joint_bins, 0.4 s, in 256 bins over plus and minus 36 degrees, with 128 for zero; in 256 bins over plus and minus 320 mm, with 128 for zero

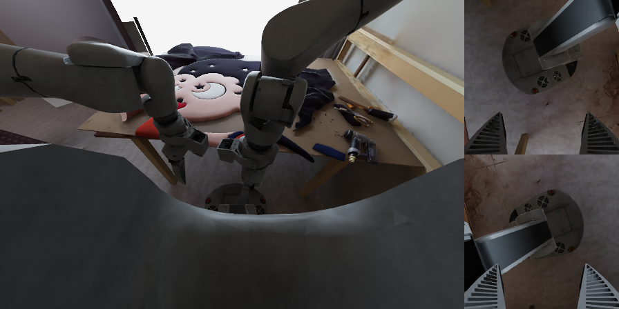R joints 30 -22 -118 -139 153 -42 -50, -34 -28 106, 1 1 -100, 94 -34 0, 119. L joints -10 72 109 -159 -3 67 -72, 43 185 106, 0 -1 -100, -94 34 0, 119. Base. Head 0 54. Camera -227 27 557, 60 0 -80, 0 -100 0

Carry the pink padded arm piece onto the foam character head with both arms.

128 128 128 128 128 128 128 253 128 128 128 128 128 128 128 253 135 131 130 128 128
